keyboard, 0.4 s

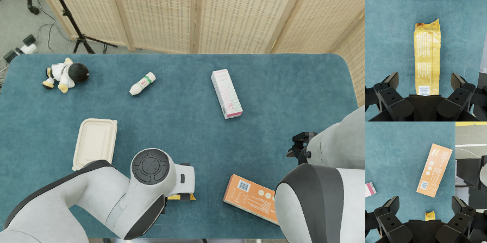R 245 549 93, 0 100 0, -7 0 -100, 85. L -58 777 92, 0 100 0, -1 0 -100, 85. Camera 867, 0 93 37, 100 0 0

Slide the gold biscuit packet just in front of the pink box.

L> a1 f3 s1
